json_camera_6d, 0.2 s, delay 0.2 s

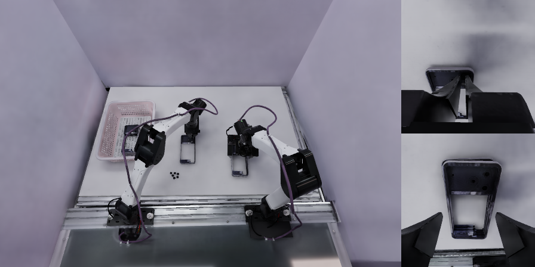R 198 110 1002, 0 28 96, 100 4 -1, 91. L -46 10 1094, -1 29 96, 100 -1 2, 9. Camera 961, 1 -52 -85
{"right": {"position": [0.198, 0.110, 1.002], "rotation": [0.040, -0.958, 0.284, 0.999, 0.038, -0.013], "gripper": 0.091}, "left": {"position": [-0.046, 0.010, 1.094], "rotation": [-0.014, -0.957, 0.288, 1.000, -0.010, 0.016], "gripper": 0.009}}

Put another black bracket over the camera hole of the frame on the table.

{"right": {"position": [0.198, 0.110, 1.002], "rotation": [0.040, -0.958, 0.284, 0.999, 0.038, -0.012], "gripper": 0.092}, "left": {"position": [-0.047, 0.011, 1.095], "rotation": [-0.023, -0.956, 0.291, 1.000, -0.017, 0.023], "gripper": 0.024}}
